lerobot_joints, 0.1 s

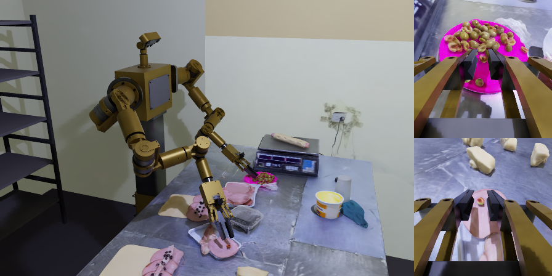R joints -49 44 43 -96 7 100 88, 597 -579 69, 53 -55 -64, -71 -70 1, 23. L joints 43 89 3 -72 6 79 -107, 559 77 22, 80 -10 -59, -4 -99 11, 18. Camera 932 -1743 914, -32 88 -34, 94 34 0
{"right_j1.pos": -49.2, "right_j2.pos": 44.0, "right_j3.pos": 42.9, "right_j4.pos": -96.1, "right_j5.pos": 7.2, "right_j6.pos": 99.6, "right_j7.pos": 88.4, "right_grip.pos": 25, "left_j1.pos": 43.1, "left_j2.pos": 88.9, "left_j3.pos": 2.9, "left_j4.pos": -72.5, "left_j5.pos": 5.7, "left_j6.pos": 79.3, "left_j7.pos": -106.5, "left_grip.pos": 20}

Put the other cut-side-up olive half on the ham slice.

{"right_j1.pos": -49.2, "right_j2.pos": 44.0, "right_j3.pos": 42.9, "right_j4.pos": -96.1, "right_j5.pos": 7.2, "right_j6.pos": 99.6, "right_j7.pos": 88.4, "right_grip.pos": 25, "left_j1.pos": 43.0, "left_j2.pos": 89.0, "left_j3.pos": 3.1, "left_j4.pos": -71.9, "left_j5.pos": 5.8, "left_j6.pos": 78.9, "left_j7.pos": -106.6, "left_grip.pos": 21}
